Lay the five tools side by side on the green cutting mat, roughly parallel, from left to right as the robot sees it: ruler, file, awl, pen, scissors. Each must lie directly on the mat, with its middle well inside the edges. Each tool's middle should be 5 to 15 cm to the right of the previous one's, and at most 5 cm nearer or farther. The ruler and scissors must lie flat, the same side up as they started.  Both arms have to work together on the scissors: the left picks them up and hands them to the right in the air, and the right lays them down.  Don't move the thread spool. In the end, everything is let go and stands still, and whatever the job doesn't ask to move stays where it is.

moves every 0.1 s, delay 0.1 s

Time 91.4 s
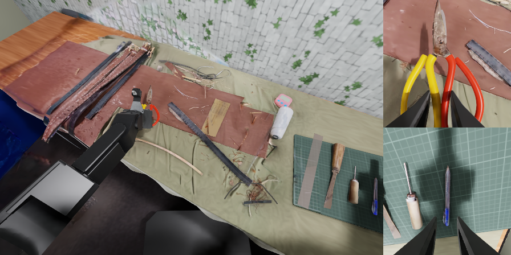C560 R669647277500600500587500451027e647534240 L454645348505575566600499494027e414594252

hold
hold
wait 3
R492495503501498500529 L502499499
R485489506502496499529 L505498499500501500490
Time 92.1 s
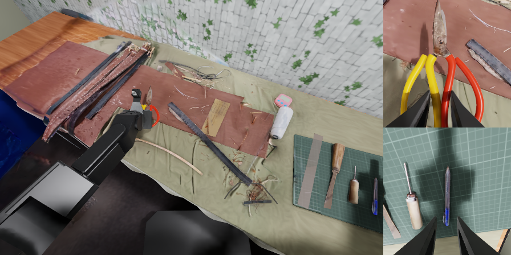C560 R668647277500600500587500451033e647534239 L454645348505575566600499494027e414594252

R475481510502493499516 L510497497500503499490
R469479512502491500500 L512496495499504499490
R464478516503490501500 L514496494499505500490
R474485512502493501500 L510498496500504500490
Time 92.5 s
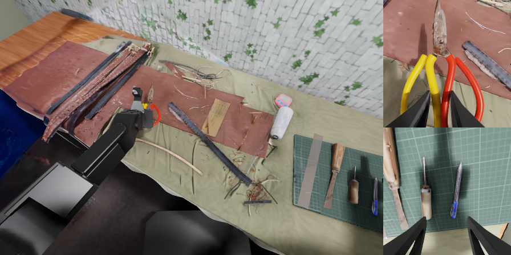C560 R661640279502600501590498457055e648527238 L456643348506575566600499492027e414594252

R476485515503493501500 L515498493500506500490
R477483516504492499500 L519498491499508500490
R471481519505490500500 L524497489499511500490
R469482519505489500500 L525497490499512500490
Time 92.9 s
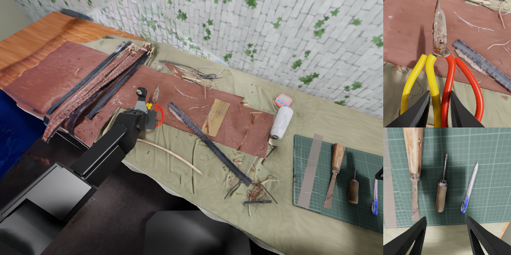C560 R652635282502600503594499466055e648523237 L461641346512575565599499483027e413593252

R468486519506487500500 L524499490499512500490
R467488519507485500500 L523499491500512500490
R467492519507484500500 L524500491500513500490
R467495519507482500500 L524500491499514500490
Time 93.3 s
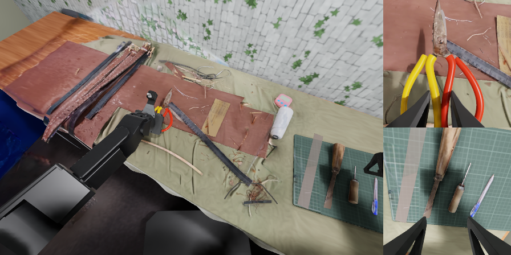C560 R641631286503599510599499484055e649521237 L470641341522575562594499467027e412593252

R466497519507482501500 L523499493499513500490
R464499518507482502500 L523495497501513500490
R462500518507482503500 L524493498501513499490
R463501517507482503500 L524494497501513499490
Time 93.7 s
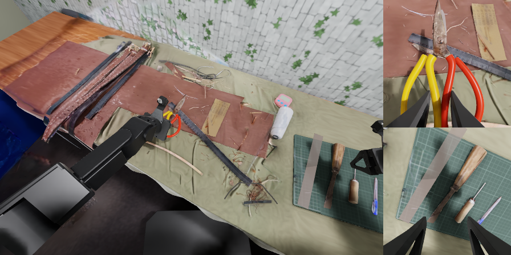C560 R630629292500598519600498509055e648522237 L479642337533576556587499450027e411592254

R465500516507482502500 L523496497500513500490
R465500516506482503500 L522496497500513500490
R464500516506482504500 L522497498500512500490
R466500517507483503500 L521498497500512500490
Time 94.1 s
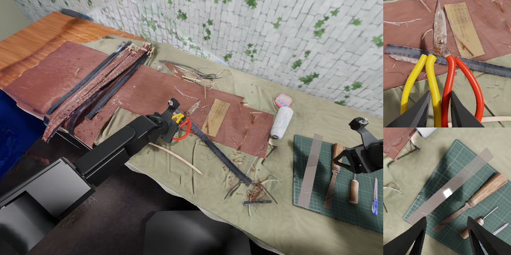C560 R618629297492596526594499534055e648526239 L488641333543576549575499434027e411590257

R465500516506482504500 L523499496500513500490
R465499516506482504500 L523498497500513500490
R468500518507483504500 L523498498500512500490
R469500517506483504500 L523498498500512499490
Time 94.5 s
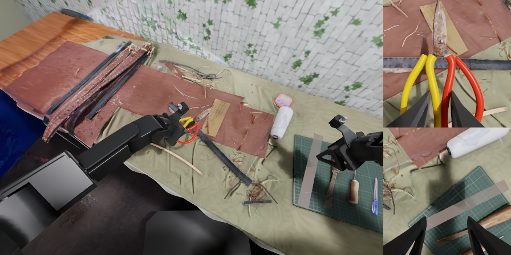C560 R605629301479593529582500557055e647531241 L495641330551576540562500422027e412588262

R471501518505484504500 L527497497500513499490
R472500520505484504500 L530497496499513499490
R474501519506484503500 L530496496500513499490
R474501519505484504500 L529496496500513499490
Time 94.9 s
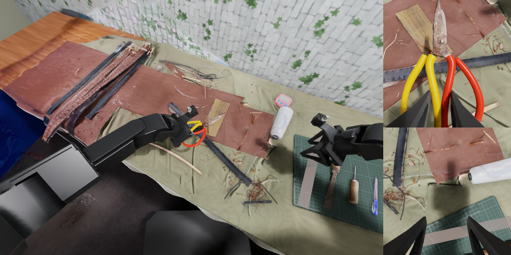C560 R592629306466590528565501576055e645537245 L502642327557576530547500412027e414587267

R473502518504484504500 L527497496500513500490
R474501521505484504500 L527497498500512500490
R473501519504484505500 L528497498500512499490
R474501519503484505500 L529497496500513499490
